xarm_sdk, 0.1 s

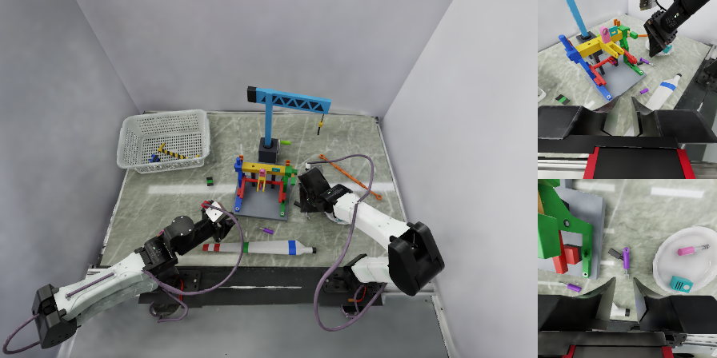R 251 -169 77, 51 6 -86, 8 -100 -2, 35. L 170 95 158, 64 -74 -22, -76 -65 1, 25. Camera -150 -2 952, 50 -2 -86, 0 -100 2
right.set_servo_cartesian([251.4, -168.7, 77.0, -178.9, -30.6, 4.2])
right.set_gripper_position(344)
left.set_servo_cartesian([170.3, 94.5, 157.8, 178.1, -77.2, -47.4])
left.set_gripper_position(240)

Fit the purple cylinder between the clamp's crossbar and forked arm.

right.set_servo_cartesian([251.5, -168.9, 63.5, -179.2, -30.5, 5.1])
right.set_gripper_position(356)
left.set_servo_cartesian([170.3, 94.6, 157.7, 178.1, -77.2, -47.4])
left.set_gripper_position(235)
